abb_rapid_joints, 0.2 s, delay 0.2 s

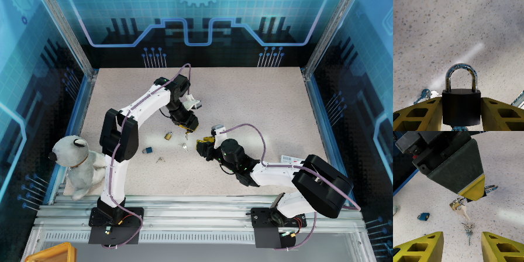R joints 50 80 24 37 6 28, 262 -19 126, 69 65 -33, 52 -75 -41, 30. L joints -29 123 106 -69 27 2, 337 27 102, -17 -42 -89, -51 -74 44, 31. Camera -177 -7 949, 51 1 -86, 0 -100 -1
T_ROB_R: MoveAbsJ [49.7,79.9,23.7,37.2,6.4,27.7], vmax, fine, tool0;
T_ROB_R: g_MoveTo 29.8;
T_ROB_L: MoveAbsJ [-29.0,122.5,105.8,-68.7,27.3,2.0], vmax, fine, tool0;
T_ROB_L: g_MoveTo 31.4;

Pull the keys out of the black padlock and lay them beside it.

T_ROB_R: MoveAbsJ [55.8,84.6,28.4,36.6,20.6,6.3], vmax, fine, tool0;
T_ROB_R: g_MoveTo 30.2;
T_ROB_L: MoveAbsJ [-31.7,124.1,110.0,-73.3,17.5,-48.1], vmax, fine, tool0;
T_ROB_L: g_MoveTo 0.0;
